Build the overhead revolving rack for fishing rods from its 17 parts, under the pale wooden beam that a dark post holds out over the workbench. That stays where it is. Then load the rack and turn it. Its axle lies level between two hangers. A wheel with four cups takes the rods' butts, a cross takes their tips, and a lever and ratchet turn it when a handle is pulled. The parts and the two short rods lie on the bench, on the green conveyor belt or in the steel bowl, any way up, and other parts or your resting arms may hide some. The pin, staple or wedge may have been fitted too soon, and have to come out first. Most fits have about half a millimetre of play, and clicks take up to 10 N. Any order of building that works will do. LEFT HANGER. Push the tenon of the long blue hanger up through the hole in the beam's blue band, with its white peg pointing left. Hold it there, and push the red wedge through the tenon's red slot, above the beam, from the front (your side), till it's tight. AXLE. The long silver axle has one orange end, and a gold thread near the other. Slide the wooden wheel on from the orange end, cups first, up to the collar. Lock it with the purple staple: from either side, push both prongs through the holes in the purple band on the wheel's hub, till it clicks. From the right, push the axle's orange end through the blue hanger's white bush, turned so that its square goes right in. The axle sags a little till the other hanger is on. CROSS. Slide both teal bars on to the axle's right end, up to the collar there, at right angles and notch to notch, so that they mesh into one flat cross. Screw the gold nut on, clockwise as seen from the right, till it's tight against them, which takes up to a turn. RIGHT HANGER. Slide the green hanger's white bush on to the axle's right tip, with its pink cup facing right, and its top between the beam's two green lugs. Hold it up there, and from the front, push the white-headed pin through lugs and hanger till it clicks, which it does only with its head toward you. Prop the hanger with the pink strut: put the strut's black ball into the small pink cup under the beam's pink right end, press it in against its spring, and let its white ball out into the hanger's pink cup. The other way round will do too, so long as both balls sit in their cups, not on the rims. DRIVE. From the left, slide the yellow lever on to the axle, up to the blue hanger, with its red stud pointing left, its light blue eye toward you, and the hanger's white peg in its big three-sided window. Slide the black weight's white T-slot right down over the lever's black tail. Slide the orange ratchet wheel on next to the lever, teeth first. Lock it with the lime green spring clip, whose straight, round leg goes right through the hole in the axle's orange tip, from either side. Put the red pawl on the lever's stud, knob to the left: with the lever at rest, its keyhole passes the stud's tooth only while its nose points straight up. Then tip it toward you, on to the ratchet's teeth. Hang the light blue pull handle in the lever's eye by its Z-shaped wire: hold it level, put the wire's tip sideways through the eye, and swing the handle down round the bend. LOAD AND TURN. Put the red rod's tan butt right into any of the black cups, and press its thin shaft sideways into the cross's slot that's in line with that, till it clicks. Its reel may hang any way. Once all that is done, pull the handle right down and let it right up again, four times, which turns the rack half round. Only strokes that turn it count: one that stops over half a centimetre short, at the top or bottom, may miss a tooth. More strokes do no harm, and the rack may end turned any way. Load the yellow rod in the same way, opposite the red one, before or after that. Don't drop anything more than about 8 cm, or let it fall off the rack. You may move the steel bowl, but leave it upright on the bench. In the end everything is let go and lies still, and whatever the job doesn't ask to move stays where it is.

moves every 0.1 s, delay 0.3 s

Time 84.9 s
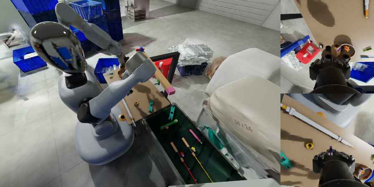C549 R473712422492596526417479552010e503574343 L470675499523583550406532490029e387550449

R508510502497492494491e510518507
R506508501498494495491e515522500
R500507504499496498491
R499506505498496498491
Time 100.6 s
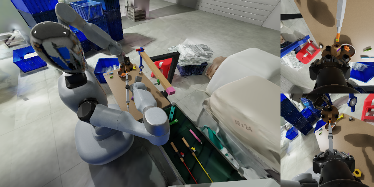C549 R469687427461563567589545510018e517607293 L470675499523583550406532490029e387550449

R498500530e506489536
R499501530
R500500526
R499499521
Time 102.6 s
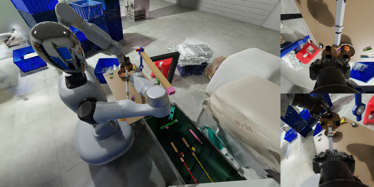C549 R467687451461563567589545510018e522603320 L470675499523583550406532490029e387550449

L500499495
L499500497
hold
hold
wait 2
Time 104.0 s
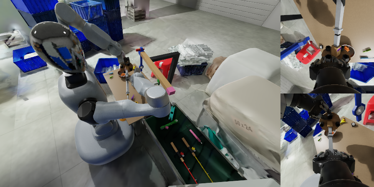C549 R467687451461563567589545510018e522603320 L470675497523583550406532490029e387550448

L500500496
L500500495
L500500494
L501500494
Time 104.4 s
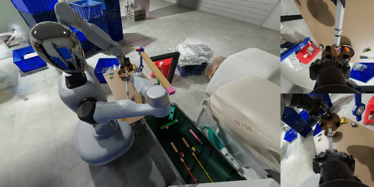C549 R467687451461563567589545510018e522603320 L471675496523583550406532490029e388549447

L501501494
L500501496
L500501496
L500501495
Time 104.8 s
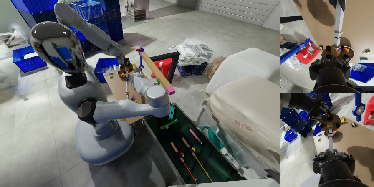C549 R467687451461563567589545510018e522603320 L471675494523583550406532490029e388549446

L501501494
L501500494
L500500494
L500500496
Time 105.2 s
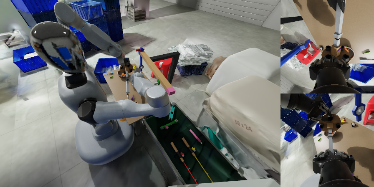C549 R467687451461563567589545510018e522603320 L471675492523583550406532490029e388549446

L500501496
L500501496
L501501494
L501501494
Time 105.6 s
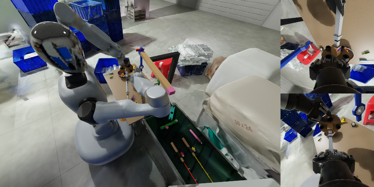C549 R467687451461563567589545510018e522603320 L471675490523583550406532490029e389548445

L501500494
L500500496e504498494
L500501496e504498494
L500500496
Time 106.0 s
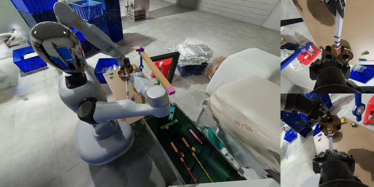C549 R467687451461563567589544510018e522603320 L471675489523583550406532490029e389548445

L500500495
L500500494
L500501495
L500501497
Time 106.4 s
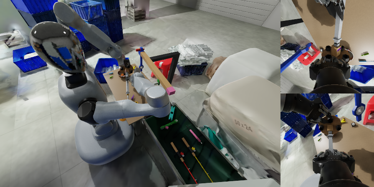C549 R467687451461563567589544510018e522603320 L472675487523583550406532490029e390548443

L500501496
L501500495
L501501494
L500501494
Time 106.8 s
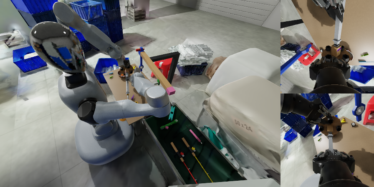C549 R467687451461563567589545510018e522603320 L472675486523583550406532490029e390547442

L500501494
L500501496
L500501496
L500500495
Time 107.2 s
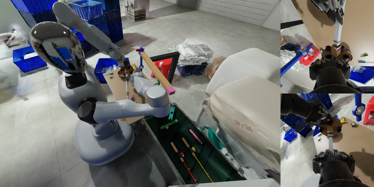C549 R467687451461563567589545510018e522603320 L472675484523583550406532490029e390547442

L501500494
L501500494
L501501495
L500501496
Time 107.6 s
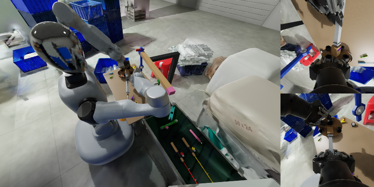C549 R467687451461563567589545510018e522603320 L472675482523583550406532490029e390547442

L500501497e503498495
L500501497e503498494
L500500497
L500500497
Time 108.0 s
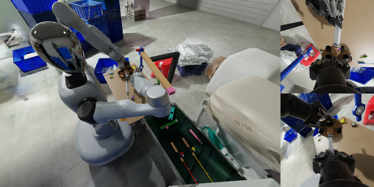C549 R467687451461563567589544510018e522603320 L472675481523583550406532490029e391547441

L500501496
L501501495
L501501496
L500500500500500500490
